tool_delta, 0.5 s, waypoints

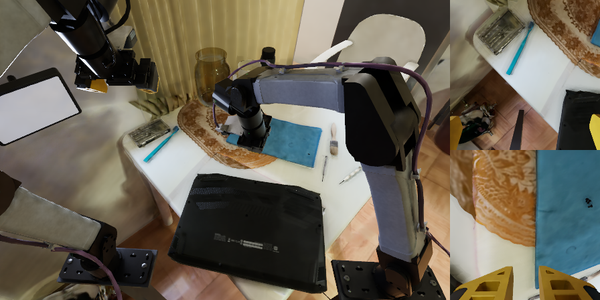R 84 503 478, 23 93 28, 39 -35 85, 14. L -221 278 442, 1 89 45, 100 2 -4, 93. Camera 592, -2 74 67, 100 3 0

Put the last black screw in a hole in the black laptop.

R524589575529518449501 L500500500500500500501
